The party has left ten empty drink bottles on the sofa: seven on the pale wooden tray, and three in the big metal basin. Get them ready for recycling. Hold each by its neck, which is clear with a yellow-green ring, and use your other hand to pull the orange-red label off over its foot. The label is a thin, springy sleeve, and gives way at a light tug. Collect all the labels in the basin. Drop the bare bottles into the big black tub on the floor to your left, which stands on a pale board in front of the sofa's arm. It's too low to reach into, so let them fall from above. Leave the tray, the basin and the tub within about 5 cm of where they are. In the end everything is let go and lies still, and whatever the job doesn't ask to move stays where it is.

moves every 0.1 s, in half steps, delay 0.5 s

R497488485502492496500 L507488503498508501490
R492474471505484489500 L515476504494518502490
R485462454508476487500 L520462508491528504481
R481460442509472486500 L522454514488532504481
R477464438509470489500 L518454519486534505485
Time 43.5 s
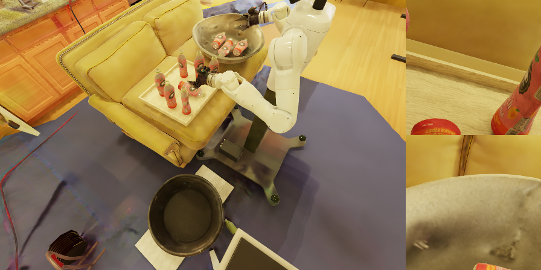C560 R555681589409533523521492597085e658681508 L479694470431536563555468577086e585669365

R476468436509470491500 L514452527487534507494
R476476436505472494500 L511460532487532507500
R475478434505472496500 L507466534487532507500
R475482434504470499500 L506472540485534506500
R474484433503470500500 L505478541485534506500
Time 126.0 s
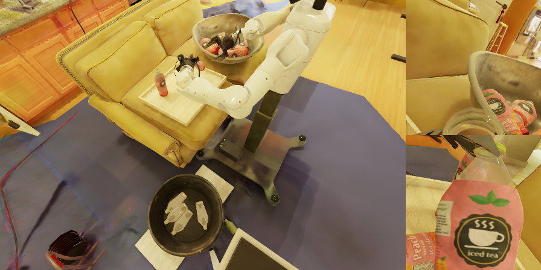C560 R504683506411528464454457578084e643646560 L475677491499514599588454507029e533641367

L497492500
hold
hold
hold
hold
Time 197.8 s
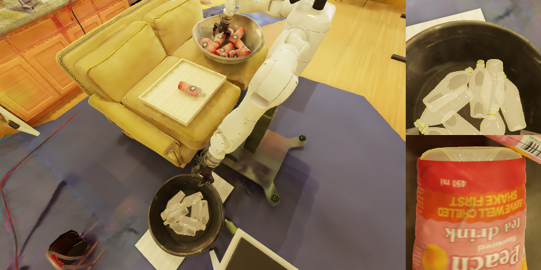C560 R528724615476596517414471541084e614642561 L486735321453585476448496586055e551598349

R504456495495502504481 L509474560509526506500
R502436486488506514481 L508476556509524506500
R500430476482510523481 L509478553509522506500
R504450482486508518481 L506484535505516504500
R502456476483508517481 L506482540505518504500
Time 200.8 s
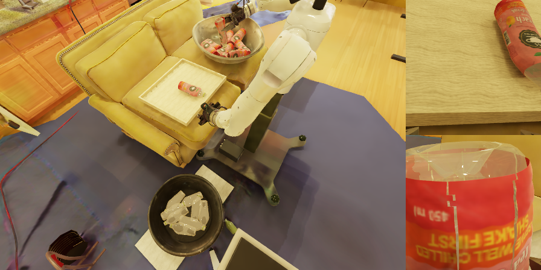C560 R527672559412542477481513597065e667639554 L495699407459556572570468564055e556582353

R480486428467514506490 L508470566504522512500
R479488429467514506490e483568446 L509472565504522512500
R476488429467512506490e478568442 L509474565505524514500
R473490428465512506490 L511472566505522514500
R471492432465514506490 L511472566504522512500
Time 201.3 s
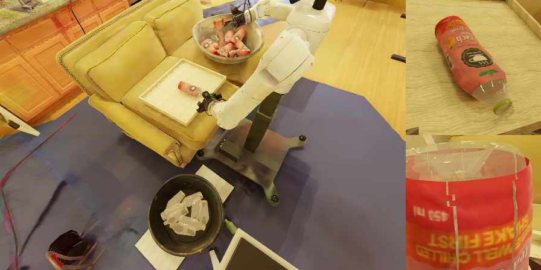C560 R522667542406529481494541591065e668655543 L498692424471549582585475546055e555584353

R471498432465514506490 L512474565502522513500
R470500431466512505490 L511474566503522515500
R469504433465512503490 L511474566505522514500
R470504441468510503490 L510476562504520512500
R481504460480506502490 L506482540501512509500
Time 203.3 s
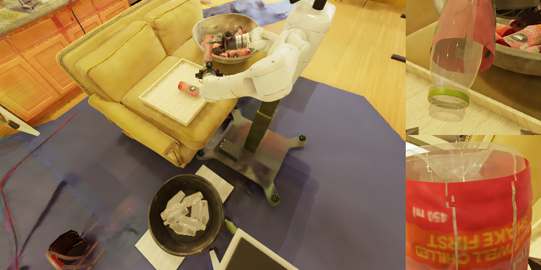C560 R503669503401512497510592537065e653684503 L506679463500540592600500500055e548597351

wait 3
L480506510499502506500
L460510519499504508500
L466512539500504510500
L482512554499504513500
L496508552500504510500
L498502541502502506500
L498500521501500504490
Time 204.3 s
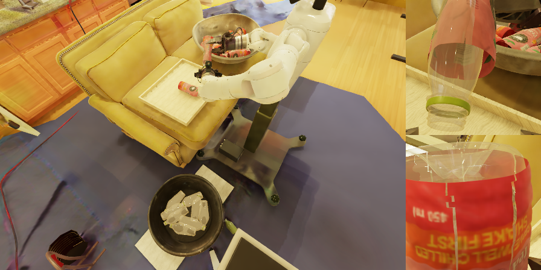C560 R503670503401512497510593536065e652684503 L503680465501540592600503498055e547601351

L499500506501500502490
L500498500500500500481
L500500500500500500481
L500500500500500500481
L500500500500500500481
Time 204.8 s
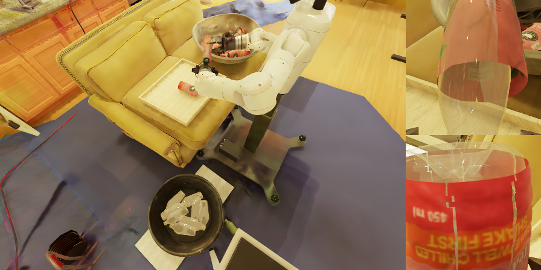C560 R503670503401512497510593536065e652684503 L500683475500540592599510495053e543613351

L500500500500500500481
L500500500500500500481
L500500500500500500490
L500500500500500500490
R501498509 L497504490500500500490
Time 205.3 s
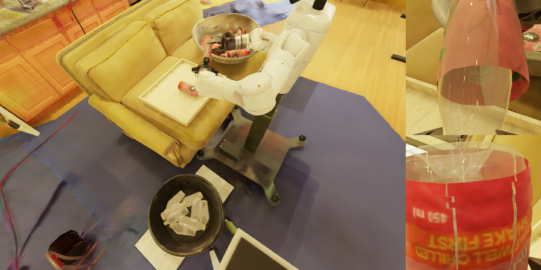C560 R503670503401512497510593536065e652684503 L500683476500540592599511495029e543614351

R502496516 L496510478
R506492535 L491524453
R508486559 L485538434
R506486563503510500490 L483540446493496497490
R505484565504510499490 L478540442493496500490
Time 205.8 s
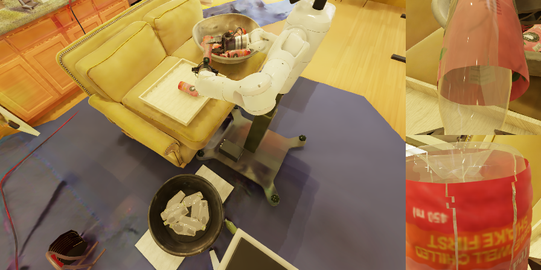C560 R503670503401512497510593536065e652684503 L500682475500539592599511495028e543613351

R507484554 L481534435
R504488544 L483530448
R505490538501502502481 L488528452
R508488541501500502481 L489528444
R505492538503502500481 L489528454
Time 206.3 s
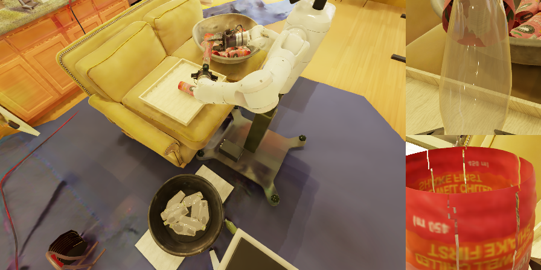C560 R504668508401512496510593535065e653683505 L499686467502538592599511494028e544611351

R503494542509498499481 L489524454498486497490
R505498551516492498481 L491520443498478494490
R505500573525490497481 L495528427494468492490
R506508570531486495481 L494526430496464491490
R504508571533486494481 L500526431497462490490
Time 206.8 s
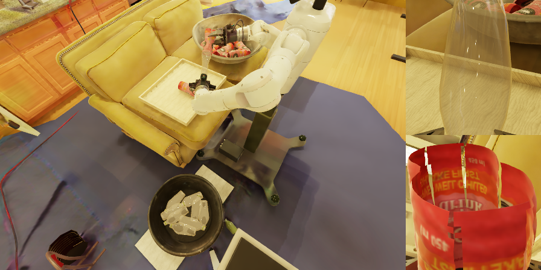C560 R506665519401512498510593536043e653682511 L495693453500540592599512495028e544607351

R504512571531486492490e492476560 L497526431496462491490
R504512571531486492490e492472560 L497524431496462491490
R504514571529488492490 L495524432497460490490
R504516571530488491490 L497524431497460490490
R505518568530488491490 L497524431499462491490
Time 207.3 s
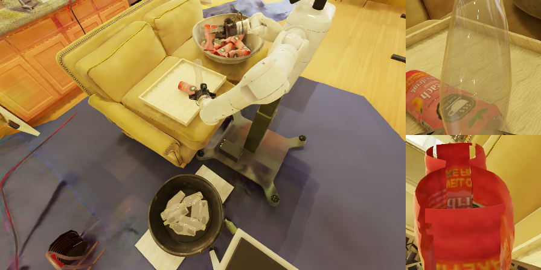C560 R507667532402517489508583556033e653678524 L491697437476542588597507523028e546598352

R505520565529488489490e499436574 L494524430499462491490
R504522564528486487490e498430573 L494524430499460488490
R505524565528486485490 L493522431499460488490e516498491
R506524563528488485490 L493522431499462491490e517502490
R506522563528490485490 L490522431500462493490
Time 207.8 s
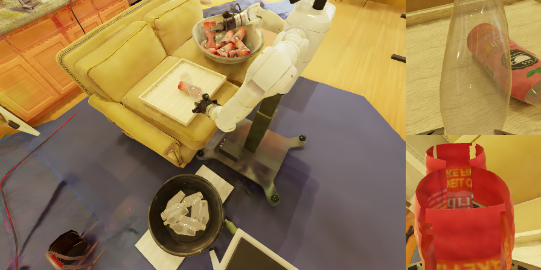C560 R508670547405527483505566575033e651670538 L488702421453546575585502552028e548592353

R506524563527490483490e482442543 L491522433500460490490
R506524563527488483490e478442541 L491522435500460490490
R507526564527488483490 L492522437501462492490
R507528561526490481490 L491524435501462492490
R507528561526492481490 L491524435500462490490e515510489
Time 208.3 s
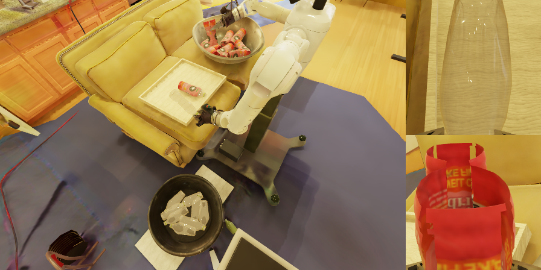C560 R510677564412544481502543590033e648655554 L484708401432551552559497581028e550591352

R509526560526492481490 L489522437500462490490e516510488
R509528560526492479490 L489522437501462492490
R508528559526492479490 L489524437501462492490
R505528555525492480490 L489524437501462492490
R508532556525492477490 L483522436501462492490
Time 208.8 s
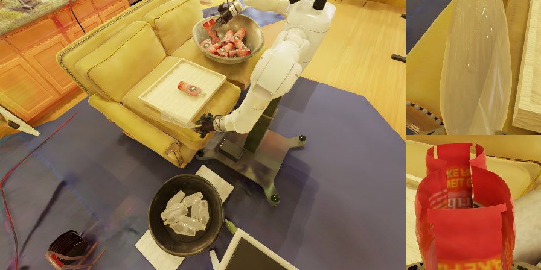C560 R511684577422560484497522597033e642645561 L482713385422556528530494595028e550593351

R508532556525494477490 L482522437503462493490
R507532554525494477490 L482520437503462493490
R507534551525494477490 L483522436501462492490
R506536550525494477490 L479522436501462494490
R508538549525494477490 L479522436503462493490
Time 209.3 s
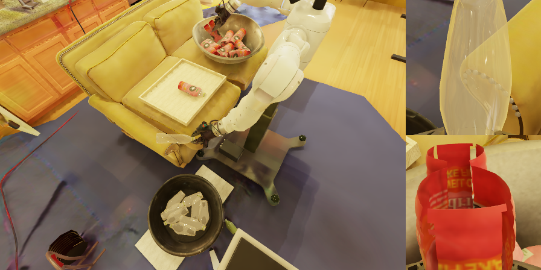C560 R514692592436576495491500600033e633639564 L479719368422563501494492599028e552595349

R508538546526496474490 L482524437503462493490
R508540546526496474490 L478520435501462494490
R506542540524496475490 L479524436501462492490
R509544540524496475490 L475522434503460493490
R508542531524498478490 L477520440502464496490
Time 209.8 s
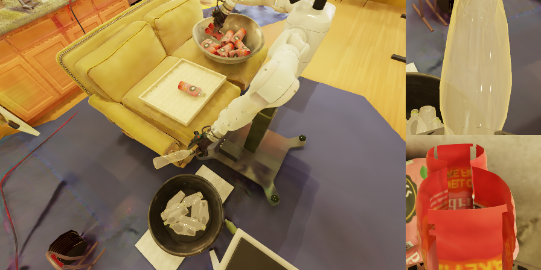C560 R516702606455588512482478596033e620635564 L475726350433570474456492590028e551602348

R505536524520498480490 L481516450502470496490
R504530519516498484490 L486512456501476494490
R502516513509500491490 L489504474499486498490
R504512509507500493490 L490506480500488500490
R503514508509500491490 L494510482502488499490
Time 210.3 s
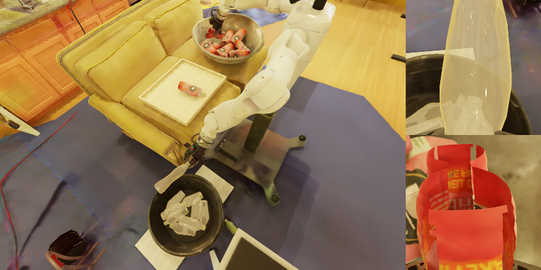C560 R518712615473592530473463589033e610634562 L472732335449574456430494571028e548609349

R500516503509500491490 L492508479500488497490
R502516503506500495490 L494506482500490497490
R504514502505500494490 L493506487502490499490
R506516501505500494490 L495504486500492500490
R502516499504500495490 L495506486500492500490
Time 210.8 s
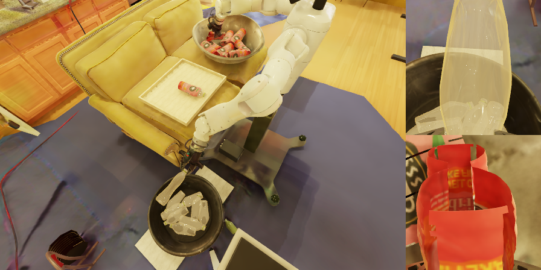C560 R519719619483590540467457584033e602636558 L469736327460576449419496558028e545615350

R503518500504498495490 L498506487500492497490
R504514499 L497504492
R505510496 L496500498
R505508496
R505508496
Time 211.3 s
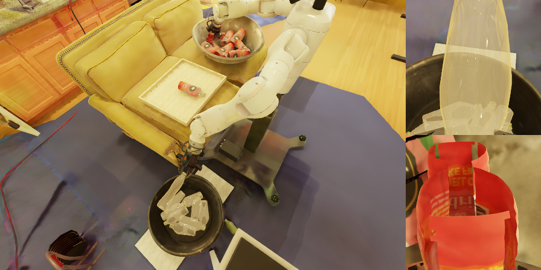C560 R519721620487588545465453581033e598637556 L468737323465577446414497551028e543617351

R505508496
R505508496
R505508496
R505508496
R505508496
R505506496
R505506496
R505508496
R505508496
R505510496499502498540 L500500500500500500528
R505514496499502498540 L500500500500500500528
R503510498499500498540 L503496515500504500520
R498500501500500500522 L505492531500510497500
R497468490497492502509 L510488552502516496500
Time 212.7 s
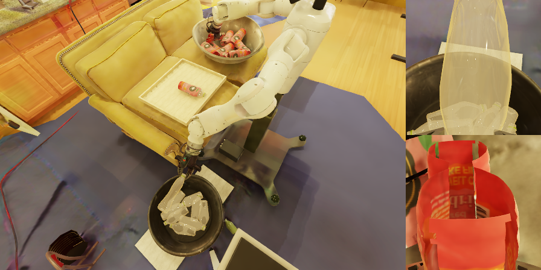C560 R519722620487588546464453580033e597637555 L468738322467577446413497549028e543619351

R495440476494482502500 L511486563502520496500
R495448489497486502500 L509492543502514499500
R487458472497484502500 L508492536502512499500
R492456454494480502500 L508488536500514497500
R486444453492478503500 L512492543500514497500
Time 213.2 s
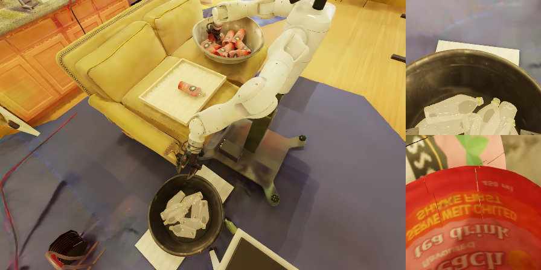C560 R520724619488589545463454581083e598637555 L469737326465578447415498553055e543617351

R484450450492478503500 L512490555500516497500
R482456444494478502500 L514486561500520497500
R483462438494478502500 L516486567502522496500
R483464438492478503500 L519488568502522496500
R484466440492478503500e516498506 L519488568502522496500
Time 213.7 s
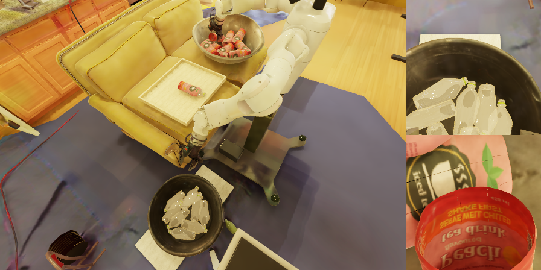C560 R519712609481591536449459576084e607631562 L471734338460579454424500565055e546613350

R481466440492478503500e512500503 L519488568501522494500
R478468435494478505500 L519488568501522494500
R482470437494478505500 L519488568502522496500
R481470435492478503500 L521488566500522497500
R480470438494478502500 L521488566500522497500
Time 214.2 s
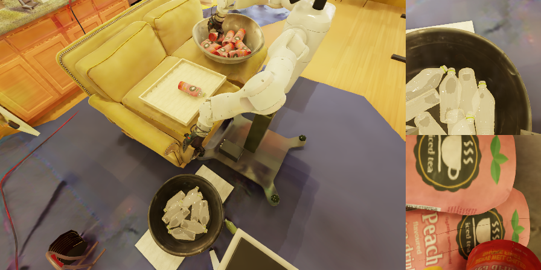C560 R515704594474593525436464567084e611627564 L474731354455581462437501578055e547610349

R478472435494478502500 L522490568502522496500
R478472432492478503500 L521488566502522496500
R478472435494478505500 L521488566500522497500
R478474435494478505500 L521488566500522497500
R478474432492476503500 L522490568502522496500
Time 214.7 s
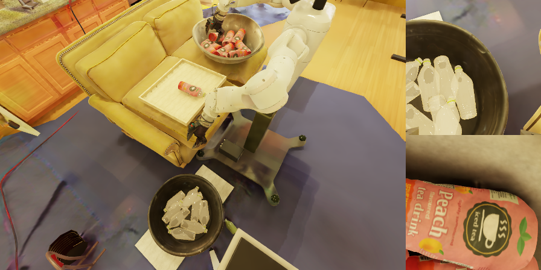C560 R512698578469594513424467556084e613627565 L478728371451582472453502588055e548608349

R477474433492478503500 L521492571502522496500
R478474435495478504500 L520490569500522497500
R479476434495478504500 L520490572502522499500
R479476434492478503500 L519490570502522499500
R477476433492478503500 L521490571502522496500
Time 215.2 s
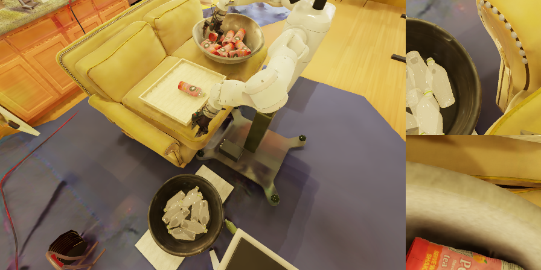C560 R508694563467594502415469543084e611626564 L482725386449584481469503595055e548608349

R476476436494478502500 L520488569502522499500
R478476435495478504500 L519488570502522499500
R477478438494480505500 L523492570500520497500
R479478436492480503500 L519490570502520499500
R478478435494480502500 L520490569502522499500
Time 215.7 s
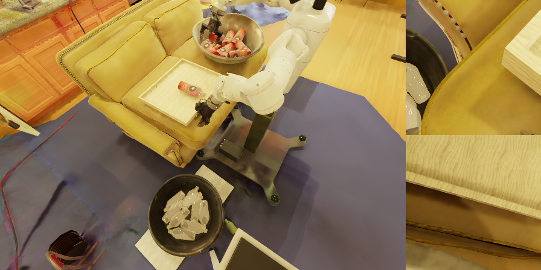C560 R503689544466593488408470526084e605625562 L488723404449585492489503599055e546612350

R478478435495478504500 L519490568502522499500
R478480435494478505500 L520492569502522499500
R477480438492480503500e468482483 L520492569502522499500
R476482436494480502500e466480480 L520494569502520499500
R477482440497480502500 L519494568503520500500
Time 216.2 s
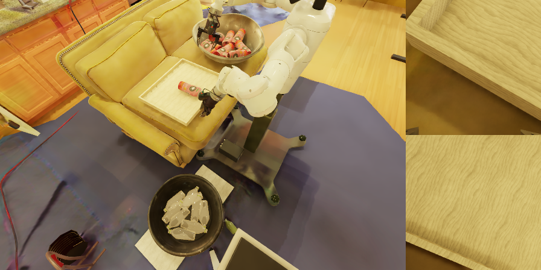C560 R498686527469592476405470509084e598625559 L492720421449586502508503600055e542618352

R479486436495478504500 L520494569503522500500e492548516
R477484438494480502500 L521496566502522499500e494552519
R485488462496488501500 L514498539502510499500
R485490469497490502500 L508500531500508500500
R485490466497488502500e481484484 L510504537500512500500
